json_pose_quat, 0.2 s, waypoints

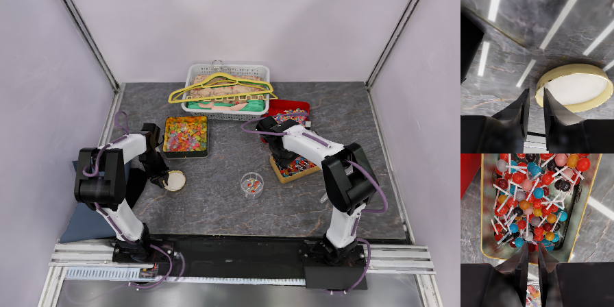R 312 -170 72, 29 -39 -87, -84 -54 -4, 9. L 250 281 19, 0 0 -100, 45 -89 -1, 15. Camera -182 -24 989, 50 5 -87, 3 -100 -4
{"right": {"position": [0.312, -0.170, 0.072], "rotation": [0.104, 0.847, -0.467, 0.231], "gripper": 0.009}, "left": {"position": [0.250, 0.281, 0.019], "rotation": [0.003, -0.973, -0.231, 0.002], "gripper": 0.015}}

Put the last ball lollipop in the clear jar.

{"right": {"position": [0.323, -0.172, 0.073], "rotation": [0.103, 0.837, -0.483, 0.236]}}
